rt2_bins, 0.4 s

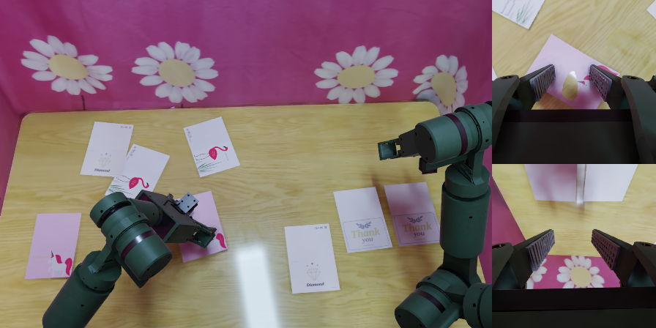R 472 -316 113, 37 1 -93, -3 100 0, 61. L 398 101 15, 26 -29 -92, -75 -67 0, 59. Camera 54 36 929, 46 -4 -89, -10 -100 0

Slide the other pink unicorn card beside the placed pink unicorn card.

0 128 128 128 128 128 128 74 120 144 128 129 129 126 76
